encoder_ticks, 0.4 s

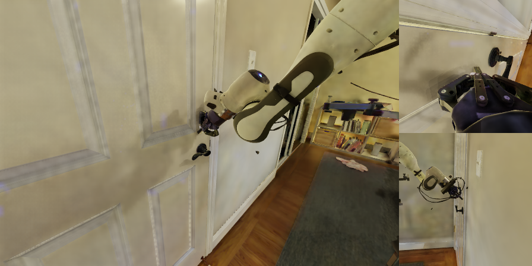R joints 10 43 -11 -98 -10 187 -72, 835 22 221, 73 -3 -69, -68 3 -73, 0. Camera 395 497 450, 64 -69 -34, -73 -69 1
2164,2535,1918,933,1935,4178,1226,0

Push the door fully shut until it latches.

2174,2571,1912,971,1955,4181,1228,0
